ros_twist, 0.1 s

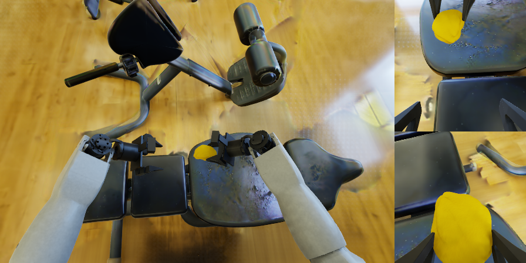R 672 -19 102, 11 74 -66, 98 -17 -3, 56. L 637 162 143, 8 -76 -64, -100 -6 -5, 82. Base. Camera 378 58 860, 45 -4 -89, -1 -100 4

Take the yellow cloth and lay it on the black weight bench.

right_twist: {linear: {x: 0.068, y: -0.114, z: -0.036}, angular: {x: -0.07, y: 0.03, z: -0.37}}
right_gripper: {position: 0.050}
left_twist: {linear: {x: -0.023, y: 0.128, z: 0.015}, angular: {x: -0.01, y: 0.06, z: 0.15}}
left_gripper: {position: 0.083}
cmd_vel: {linear: {x: 0.000, y: 0.000}, angular: {z: 0.00}}
